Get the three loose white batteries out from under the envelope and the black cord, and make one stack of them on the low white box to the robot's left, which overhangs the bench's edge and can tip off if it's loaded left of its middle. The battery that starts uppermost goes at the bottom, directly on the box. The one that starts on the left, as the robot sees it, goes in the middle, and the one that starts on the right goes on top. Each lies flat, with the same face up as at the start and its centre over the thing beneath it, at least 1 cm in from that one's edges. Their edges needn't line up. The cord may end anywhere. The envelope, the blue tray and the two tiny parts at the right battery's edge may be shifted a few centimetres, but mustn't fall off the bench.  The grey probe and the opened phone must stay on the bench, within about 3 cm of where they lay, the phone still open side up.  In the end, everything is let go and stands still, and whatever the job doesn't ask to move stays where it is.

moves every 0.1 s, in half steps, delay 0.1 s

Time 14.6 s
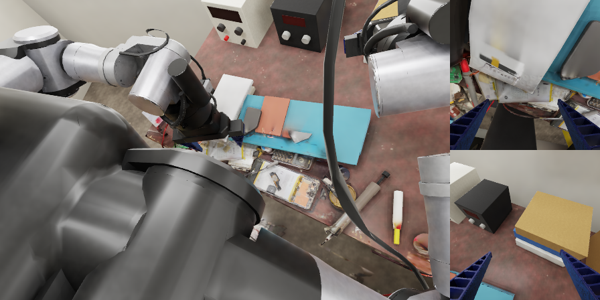C559 R531624361506557582600499493104e519598243 L434670336501600500600499497103e372590357

hold
L501506502
L501512502
L500510500
L500510500
L502514499
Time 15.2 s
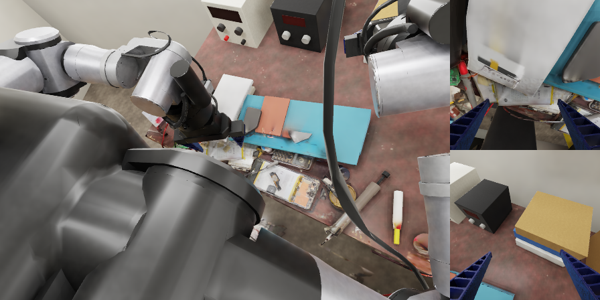C559 R531624361506557582600499493104e519598243 L434672337501600500600499497103e372591357

L501516497
L502514499
L500514500
L500510500
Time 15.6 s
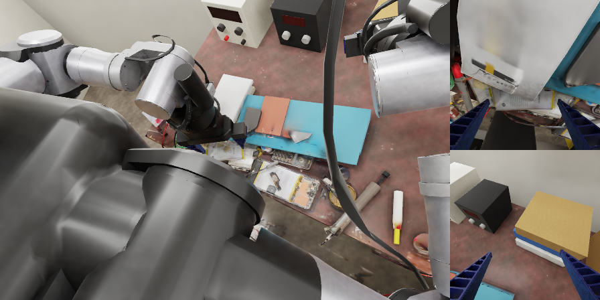C559 R531624361506557582600499493104e519598243 L434675337501600500600499497103e373592356

L499508498
L502508499
L500506500
hold
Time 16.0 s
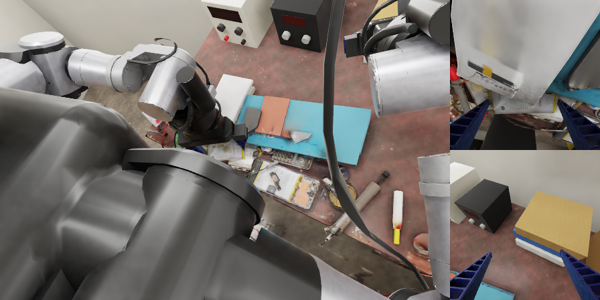C559 R531624361506557582600499493104e519598243 L434676336500600500600500497103e372592356

L500502500500498500480
L500500500500498500480
L500500500500500500488
L500500500500500500488
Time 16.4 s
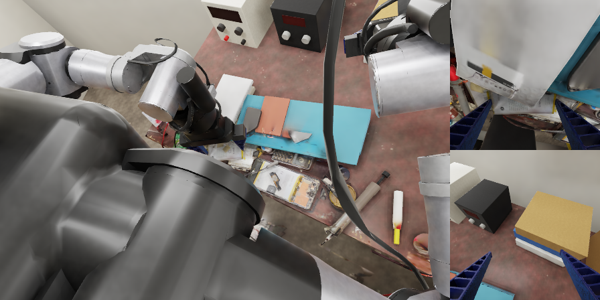C559 R531624361506557582600499493104e519598243 L434676336500600500600499497095e373593356

L500500500500500500488
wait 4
L499500498
L501498497499500503490
L499498491
L500498484499500503490
L500498472
L499498463
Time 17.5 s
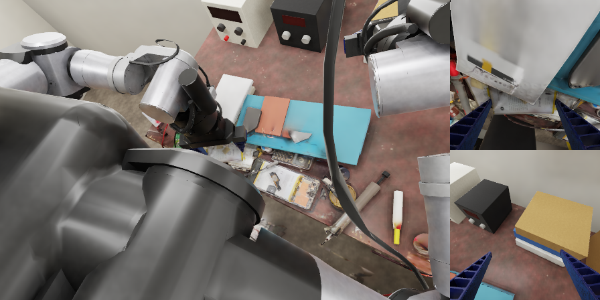C559 R531624361506557582600499493104e519598243 L434676334499600500600501498095e374593355

L499484463
L500472465500498500490
L504436484501494497490
L505406501501492497490
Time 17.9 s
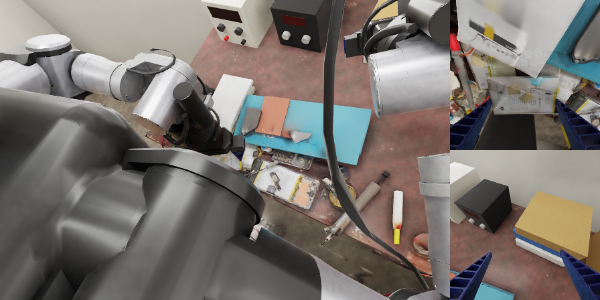C559 R531624361506557582600499493104e519598243 L433669327498600499600502501095e374592356

L488410535502482496490
L467428553501476497490
L452462560501476497490e435452528
L455486553501478497490e435458521
